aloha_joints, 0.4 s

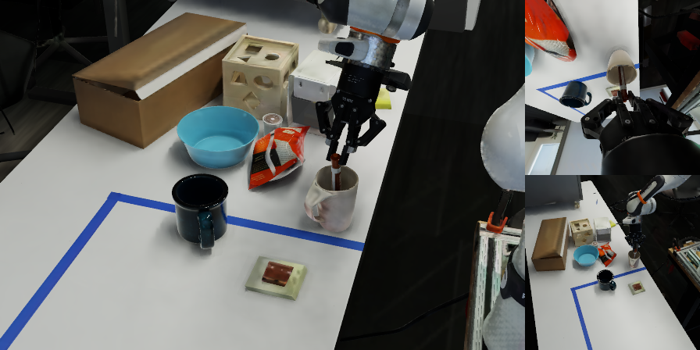R joints -69 21 17 -129 24 128 -143, 343 -303 158, 15 51 -85, -95 30 2, 18. Camera 170 766 920, 23 -77 -60, -96 -28 0
[-1.202, 0.363, 0.289, -2.249, 0.421, 2.233, -2.498, 0.21]

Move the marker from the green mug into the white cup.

[-1.192, 0.413, 0.289, -2.253, 0.420, 2.310, -2.523, 0.00]
